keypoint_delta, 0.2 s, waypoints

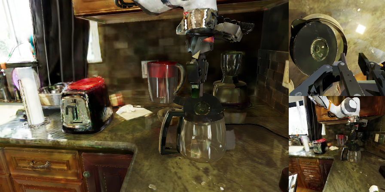R 143 150 526, -4 99 -12, -50 -13 -86, 27. Camera 373, -2 28 96, 100 6 0

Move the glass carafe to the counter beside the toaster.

R509497508493501504496499493
